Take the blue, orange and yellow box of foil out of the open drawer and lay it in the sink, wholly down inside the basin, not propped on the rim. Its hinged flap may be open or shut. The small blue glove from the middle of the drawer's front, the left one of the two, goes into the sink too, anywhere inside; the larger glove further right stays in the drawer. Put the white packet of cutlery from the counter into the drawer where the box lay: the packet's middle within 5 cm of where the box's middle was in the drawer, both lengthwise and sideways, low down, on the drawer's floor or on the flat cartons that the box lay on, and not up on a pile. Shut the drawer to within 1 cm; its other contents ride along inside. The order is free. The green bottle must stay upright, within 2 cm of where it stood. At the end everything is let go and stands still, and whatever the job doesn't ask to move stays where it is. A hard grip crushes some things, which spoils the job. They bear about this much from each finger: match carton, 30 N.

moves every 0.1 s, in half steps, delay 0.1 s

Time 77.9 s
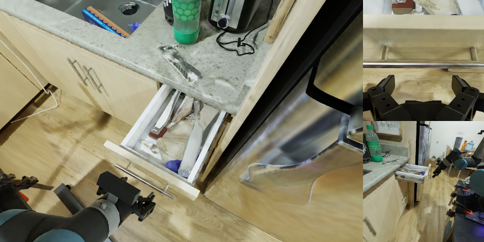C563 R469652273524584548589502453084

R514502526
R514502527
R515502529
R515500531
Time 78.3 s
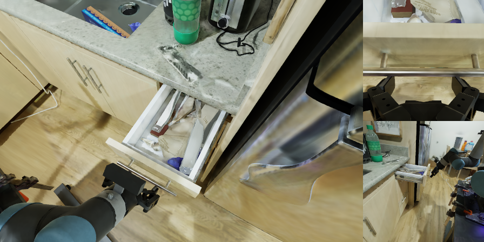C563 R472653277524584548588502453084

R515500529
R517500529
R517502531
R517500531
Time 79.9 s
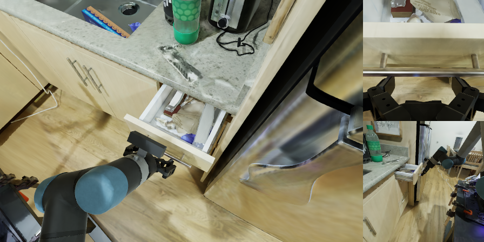C563 R482653297524584548588502453084

R515502531
R515502531
R515500531
R515500531
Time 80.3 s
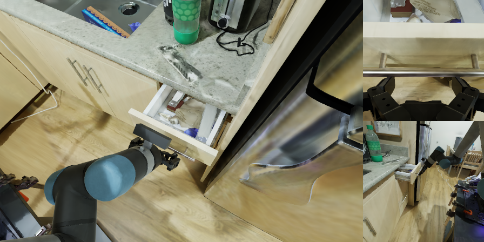C563 R485653302524584548588501453084

R515500529
R515500531
R515500531
R515500531
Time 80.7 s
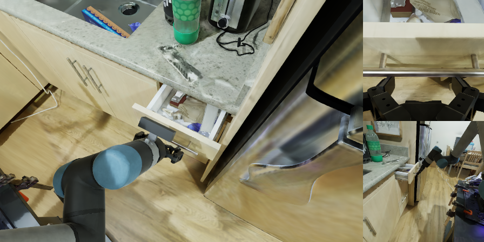C563 R488653307524584548588502453084

R515500531
R515500531
R515500531
R515502531
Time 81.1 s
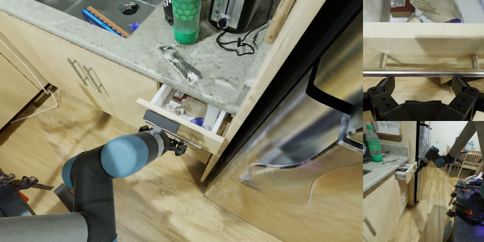C563 R490653312524584548588502453084

R515502531
R515500531
R515500531
R515500531
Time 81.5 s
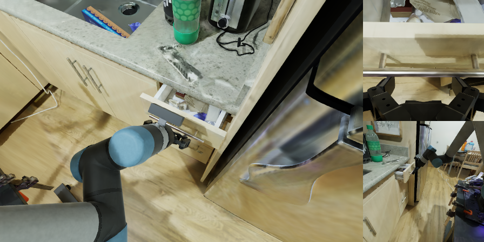C563 R493653317524584548588502453084

R515500531
R515500531
R516500533
R515500531
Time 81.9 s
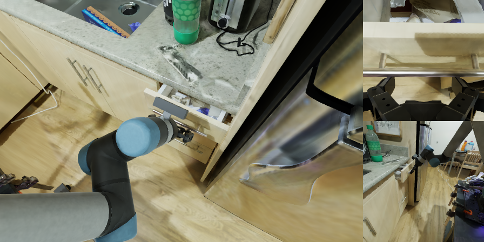C563 R496653322524584548588502453084

R515500531
R515502531
R515502531
R511500520
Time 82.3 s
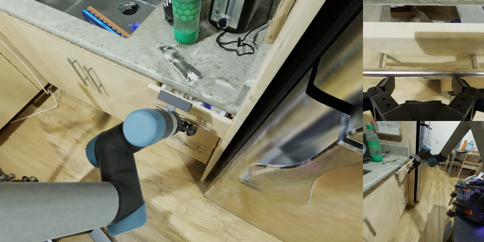C563 R498653327524584548588502453084

R508500519
R508500519
R512500524
R511500520
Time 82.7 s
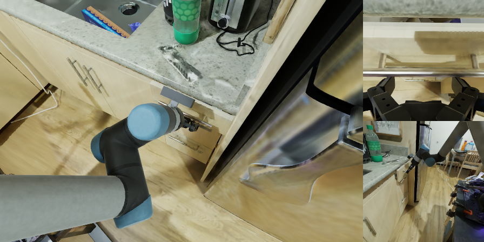C563 R500653330524584548588502453084

R508500517
R507500515
R505502515
R508502517
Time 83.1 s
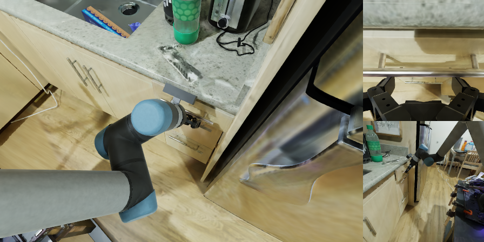C563 R501653333524584548589502453084

R505500515
R505500513
R505500511
R505500511
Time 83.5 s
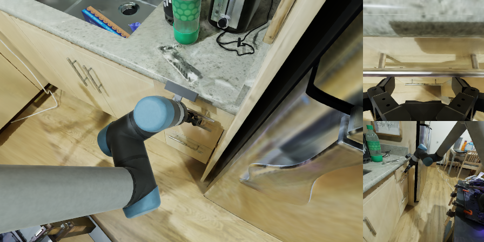C563 R502653334524584548588502453084

R505500511
R502500510
R502500510
R502500510
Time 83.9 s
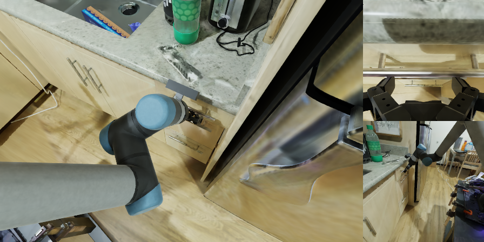C563 R503653335524584548588502453084

R504500509
R504500509
R502500510
R502500510
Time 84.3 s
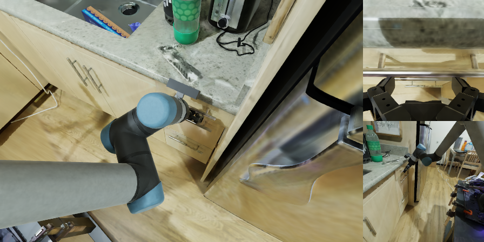C563 R504653336524584548588502453084

R502500508
R502502508
R502502510
R502500510
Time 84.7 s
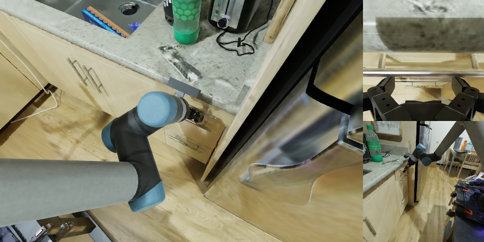C563 R504653337524584548588502453084

R502500510
R502500508
R502500508
R501500506
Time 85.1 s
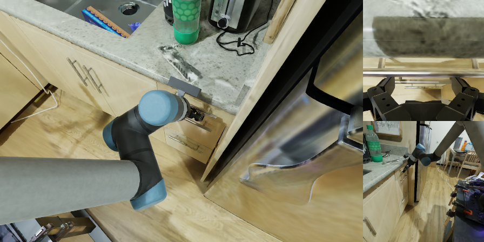C563 R504653338524584548588502453084

R501500504
R501500504
R493484489
R474442459
R445396418497500503500
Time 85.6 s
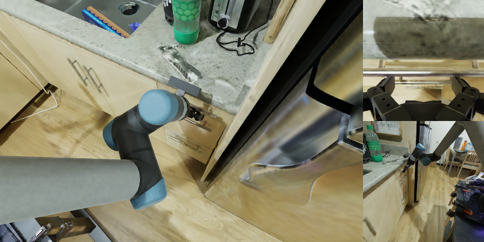C563 R503650336524584548588502453084

R420372393493500504500
R413384395493500504500
R433422423
R466464460
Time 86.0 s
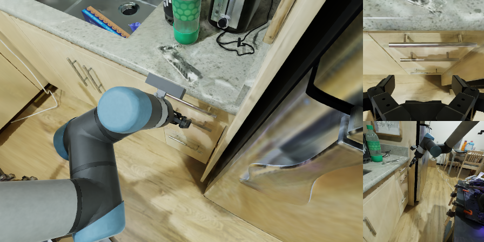C563 R489630319522586545588502452084

R491492488
R497500497
R497500497
hold
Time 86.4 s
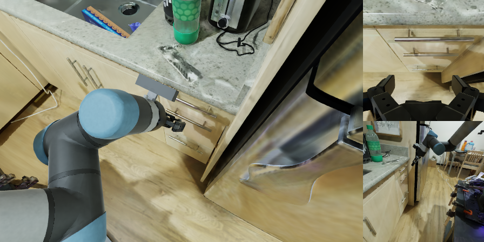C563 R488629318522587545588502453084

hold
hold
hold
hold
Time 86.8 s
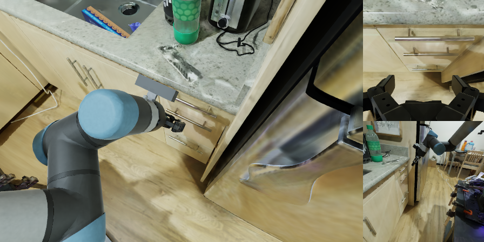C563 R488629318522587545588502453084

hold
hold
hold
hold
